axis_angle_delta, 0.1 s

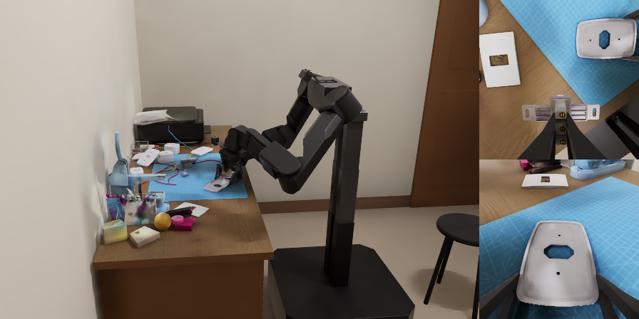R 445 -76 21, 56 70 -45, 79 -62 1, 80. L 443 114 152, 26 -19 -95, -62 -79 -1, 10. Camera 561 1784 803, -10 -93 -34, -99 10 0

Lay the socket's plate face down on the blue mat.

right position: -0.3 0.0 -1.1; rotation: -0.45 0.79 0.42 1.1; gripper: 6.6
left position: 0.0 0.0 0.0; gripper: 0.0
